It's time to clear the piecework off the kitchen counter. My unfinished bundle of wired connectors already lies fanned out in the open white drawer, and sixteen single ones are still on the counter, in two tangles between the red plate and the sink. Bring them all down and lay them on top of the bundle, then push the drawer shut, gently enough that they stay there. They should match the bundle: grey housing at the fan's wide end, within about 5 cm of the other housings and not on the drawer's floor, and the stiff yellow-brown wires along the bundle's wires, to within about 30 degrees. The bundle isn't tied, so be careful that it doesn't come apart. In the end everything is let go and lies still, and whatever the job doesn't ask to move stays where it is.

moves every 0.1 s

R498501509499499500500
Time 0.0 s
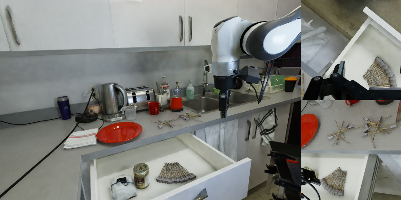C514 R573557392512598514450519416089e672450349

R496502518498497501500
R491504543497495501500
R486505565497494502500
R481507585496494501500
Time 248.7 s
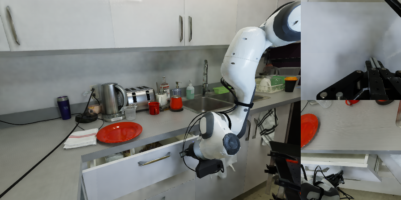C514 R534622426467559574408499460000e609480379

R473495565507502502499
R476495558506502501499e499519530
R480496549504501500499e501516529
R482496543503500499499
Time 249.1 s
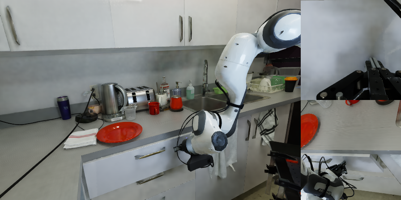C514 R529622438467556576408498461000e608484384

R485497537503500499499
R487497531
R489498527
R490498525e504509520
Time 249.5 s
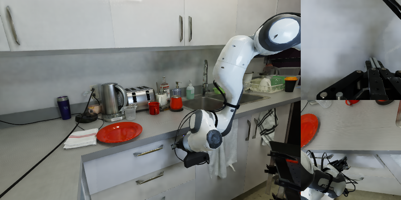C514 R527621443467554577408499462000e608486388

R492499521e505508520
R493499519
R494499517
R494499516
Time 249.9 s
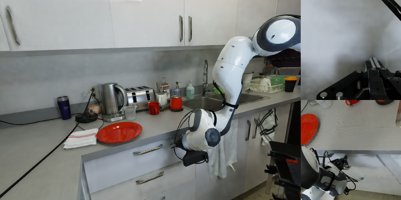C514 R526621445467555577408498461000e609487390

R495499514
R495499513
R496499511
R497499509
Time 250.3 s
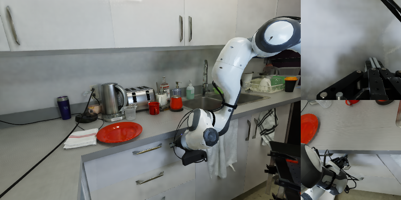C514 R525621447467555577408500461000e609488391

R498499507
R498499506
R498499506
R498499506
R498499506
R498499506
R498499506
R498499506
R498499506
R498499506
R498499506
R502499498499500499499
R505499490496500498499
R514498468493500497517
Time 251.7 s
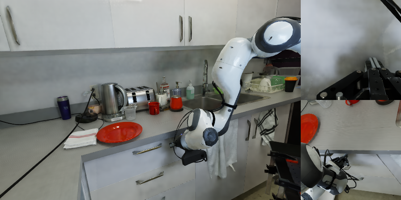C514 R525621447467555577408500461002e610487392

R524497446491501496517
R533488426488501495538
R542478414487500494529e529451474
R542467422487500493540e536446472
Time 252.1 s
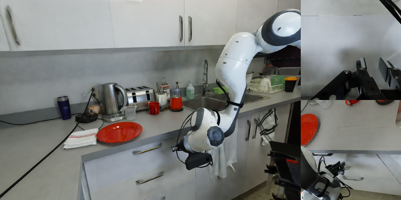C514 R528619431469561572408499461033e612482389

R542461434487500493536
R539466453487500493540
R536474466488500494540
R531486476490500495534
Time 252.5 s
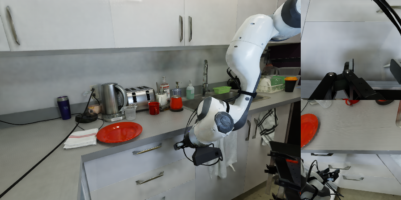C514 R532609421471568567408500461067e620472384

R527495481493501496525
R523501482494501497517
R520504481494501497509
R518504481495500498500
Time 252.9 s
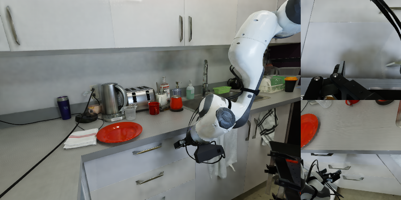C514 R534608420472570566408500461088e622470383

R517503482495500498500
R515501486496500498500
R511498491
R506497496
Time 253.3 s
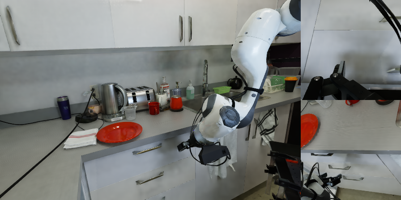C514 R538609416474573563408500461088e623468382

R502498499
hold
R499502501
R498502501
R498502501
R498502501
R498502501
R498502501
R498502501
R498502501
R498502501
R498502501
R498502500
R498502500
R498502500
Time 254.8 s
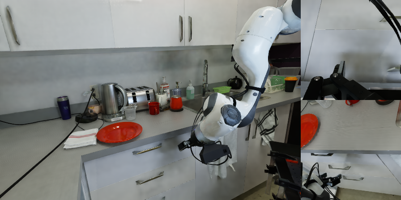C514 R539608416474573563408500461088e624468382

R499502500
hold
hold
hold
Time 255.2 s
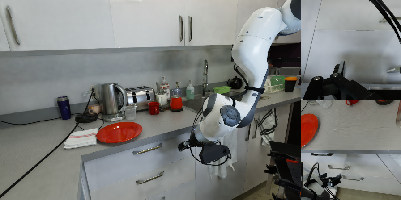C514 R538609416474573563408500461088e624468382

hold
hold
hold
hold
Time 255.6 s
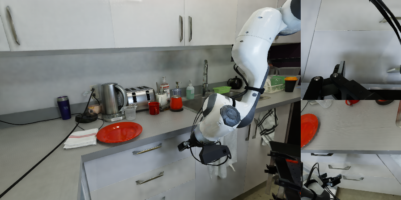C514 R538609416474573563408500461088e624468382

done
